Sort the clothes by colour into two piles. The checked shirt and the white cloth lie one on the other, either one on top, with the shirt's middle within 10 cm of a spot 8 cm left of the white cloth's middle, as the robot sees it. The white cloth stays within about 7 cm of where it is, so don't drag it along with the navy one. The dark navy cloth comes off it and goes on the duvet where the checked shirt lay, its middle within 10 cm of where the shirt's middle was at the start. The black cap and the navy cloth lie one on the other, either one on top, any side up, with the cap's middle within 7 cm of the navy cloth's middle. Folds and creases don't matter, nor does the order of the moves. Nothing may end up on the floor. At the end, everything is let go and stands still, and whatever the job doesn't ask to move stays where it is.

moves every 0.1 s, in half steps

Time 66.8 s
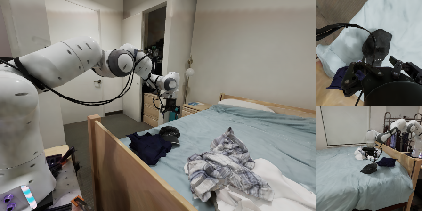C515 R527591479500600499600500508089e449498391

R500498496
R497498496
R497500496
R497500496
R497500496
R497500496
R497500496
R497508496502492501500
R498518495503484499500
R500534496504466497500
R502548496505452494500
R503562499508440493500
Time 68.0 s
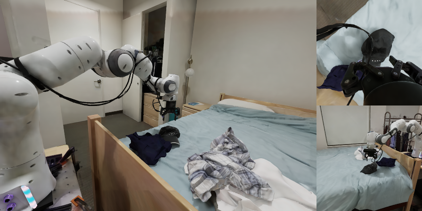C515 R527596478500600500598500522089e449498391

R504570497508434493500
R504568497507436490500
R505562498507440490500
R505568503504458491500
R505574504503472493500
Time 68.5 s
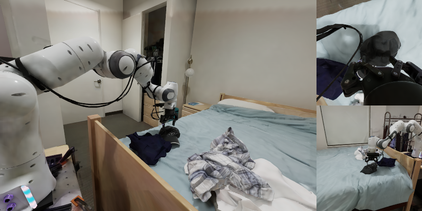C515 R527608476502600504586496550089e450500391

R507580508503482495500
R509584509503488495500
R512572512503490495500
R515560516503490495500
R518536518504490495460
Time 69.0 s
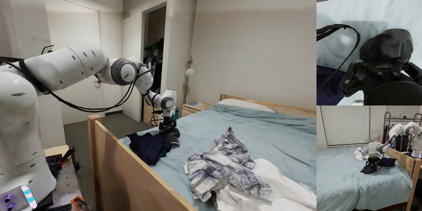C515 R526621475502600503585497553087e451506392

R517518519505492494460
R518508518505492494460
R515512514504492495460
R509518509502492496460
R505522504501492498460
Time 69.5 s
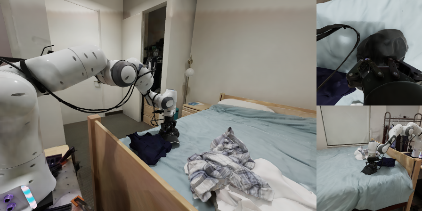C515 R528620477504600505584494554045e452507392

R504524502501492498460
R498524499498494499460
R497522496497496501469
R495522497497496501477
R495520496497496501483
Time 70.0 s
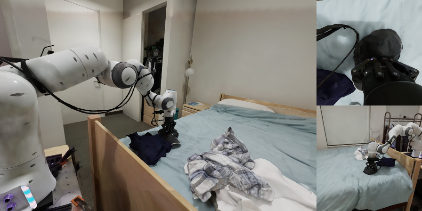C515 R528621478504600506583493555014e452508392

R496518494497498501486
R496516494497498501487
R496516494497498501487
R496516494497498501488
R495516493
R496516494
R496516494
R496516494
R496516494
R496516494
R496516494
R496516494
R496516494
R496516494
R496516494
R496516494
R496516494
R496516494
R496516494
R496516494
R496516494
R496498494
R496478494
R496448494
R496416494
R495390491
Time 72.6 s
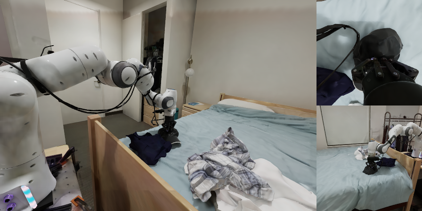C515 R529618478504600506583493555012e452507392

R494366490
R487358480
R483356472
R475358459
R470358448
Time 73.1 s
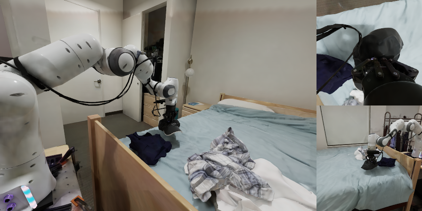C515 R529597478505600507583493555012e450494389

R464370441
R462380437
R464402441
R467420444
R474444457
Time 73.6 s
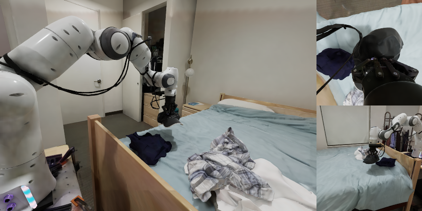C515 R525582473504600506583493556012e446481384

R482460464
R486468473
R491472478
R492470480
R493468481
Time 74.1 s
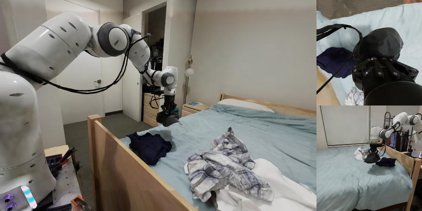C515 R524581470503600505583494556012e445478383

R494470484
R497476488
R497488492
R497498496
R497506501
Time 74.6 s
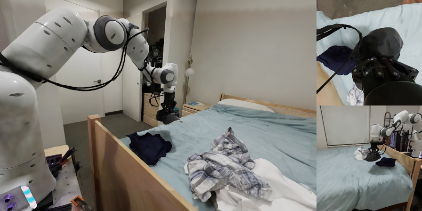C515 R523577468504600505583494556012e443474381

R500508504
R502504505
R504502506
R506502505
R506502505
R506502505
R505502504
R504502506
R495504491
R485504475
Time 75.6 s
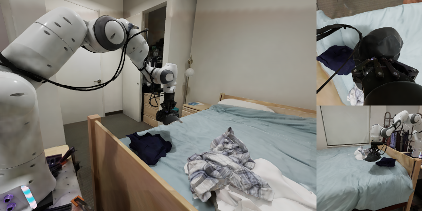C515 R523578468504600505583494556012e443473380

R466506446499500502490
R447506417
R430500388498500504490
R412494369
R402490357498498504490
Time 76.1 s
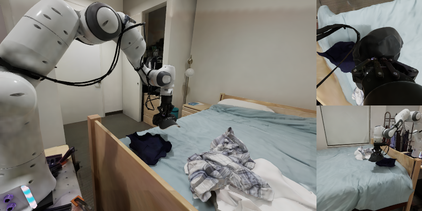C515 R516581455502600501583498556012e439466375

R396490352
R399494356501498503490
R401500361501498503490
R415514381
R427526403502500501490
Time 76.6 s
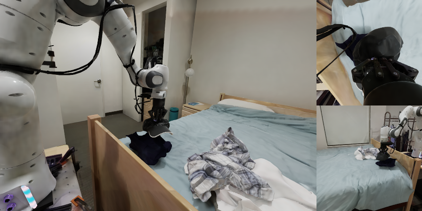C515 R502583433499600499583501556012e431454364

R445542429
R459552447
R473558465
R481562475
R489556486
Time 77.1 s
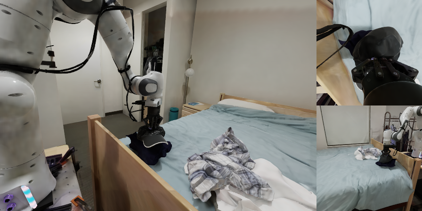C515 R496593425499600498583502556012e430453363

R493552492
R495534496
R497518496
R495510497
R495508497
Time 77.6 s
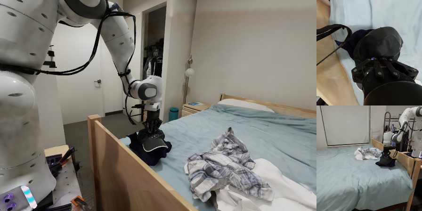C515 R496597425500600498583501556011e432455365

R495508497
R495508497
R495508497
R493506497
R492504498
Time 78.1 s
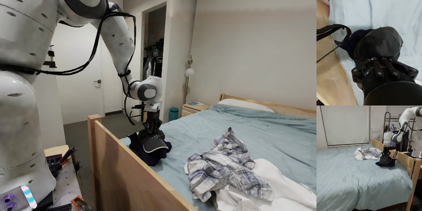C515 R496598424500600500583500556011e432455365

R494502499
R494502499
R494500499
R496500500
hold
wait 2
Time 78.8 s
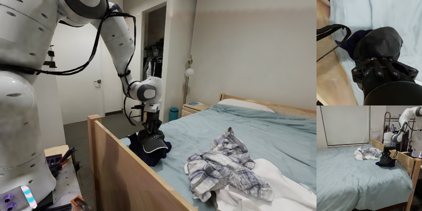C515 R496599424500600500583500556011e432455365

R498500499500500500539
R498500499500500500539
R498498499500500500538
R501498498500500500529
R503498499500500500520
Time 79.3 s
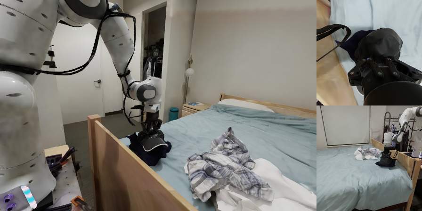C515 R495599424499600500583501556043e432455365

R503496499500500500512
R504496500
R504496500
R504496500
R504496502
R504496502
R504496502
R504496502
R504496502
R502480501
R502462501
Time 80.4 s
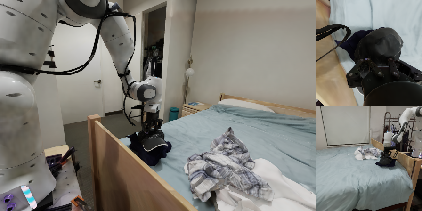C515 R496598424500600501583500556050e431454364

R500430500498500499539
R499402497497500501539
R497372496497500501535
R497352492497500501527
R496352489498500499518
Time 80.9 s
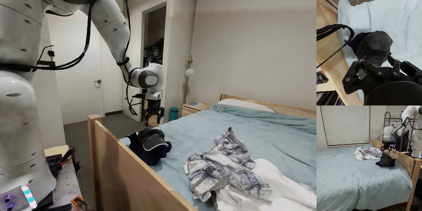C515 R496579426499600502583500556083e425449357

R497360488496500498510
R497384488
R499406488494500499500
R502432487494500499500
R503452488493500497500
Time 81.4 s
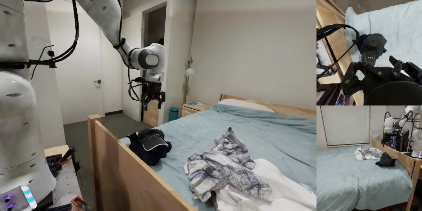C515 R495558426498600503583500556089e417444348

R505474489493500497500
R505490489493500497500
R505498489492502498500
R507500490492502498500
R507500490492502498500
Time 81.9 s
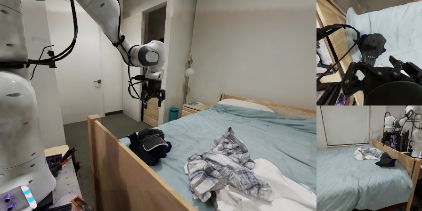C515 R495556425498600503582500557089e416443347

R509500491493502497500
R507500495495502497500
R504500500
R501502503
R501502503
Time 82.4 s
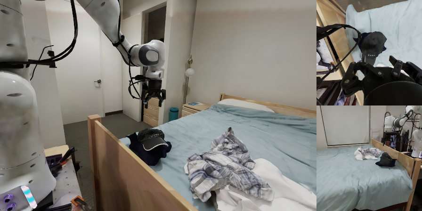C515 R496555424500600500583500556089e416444347

R501504503
R502504501
R502504501
hold
hold
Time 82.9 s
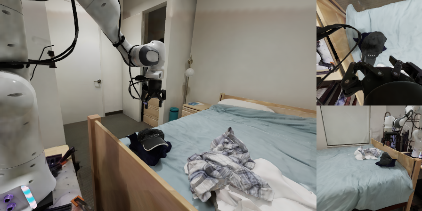C515 R496556424499600500583501556089e416444348

hold
hold
hold
hold
hold
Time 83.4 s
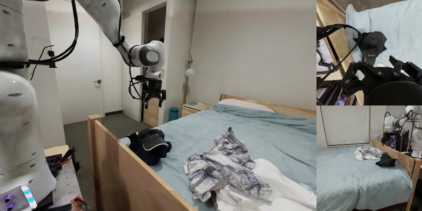C515 R496556424499600500583501556089e416444348

hold
hold
hold
hold
hold
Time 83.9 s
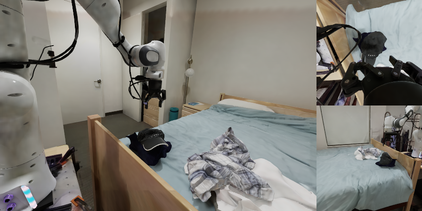C515 R496556424499600500583501556089e416444348

hold
hold
hold
hold
hold
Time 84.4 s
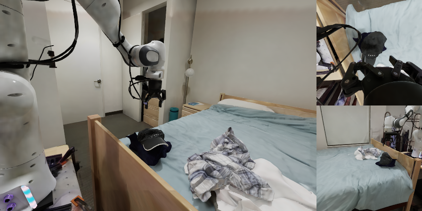C515 R496556424499600500583501556089e416444348

done
